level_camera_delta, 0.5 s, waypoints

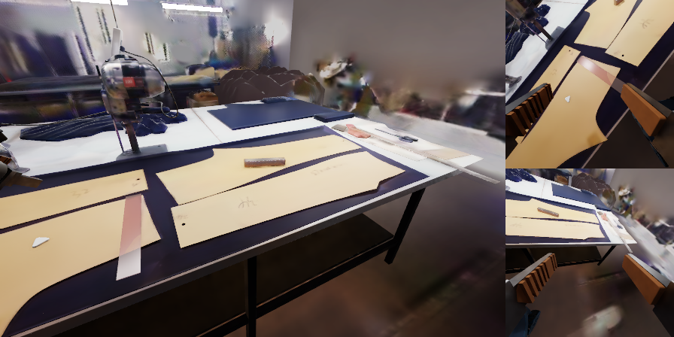R 489 104 238, 1 44 90, 95 -29 13, 68. L -402 179 324, 2 70 72, 86 36 -37, 68. Base. Head 0 28. Camera 497, 0 48 88, 100 0 0

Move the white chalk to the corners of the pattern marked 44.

R500500500 L500500500500500500500 B524496485
